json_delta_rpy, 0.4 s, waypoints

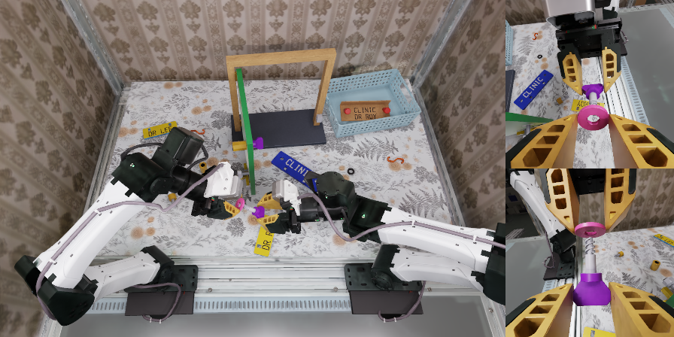R 107 22 230, 4 97 -26, 100 -6 -7, 33. L 113 81 274, -8 -76 -64, -99 12 -1, 31. Camera -181 22 950, 49 3 -87, 0 -100 -3

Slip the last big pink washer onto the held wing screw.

{"right": {"position": {"x": 0.2, "y": -0.1, "z": 0.0}, "grip": 0.00}, "left": {"position": {"x": -0.6, "y": -4.0, "z": -2.4}, "rotation": {"roll": -0.1, "pitch": -0.1, "yaw": 0.0}, "grip": 0.00}}
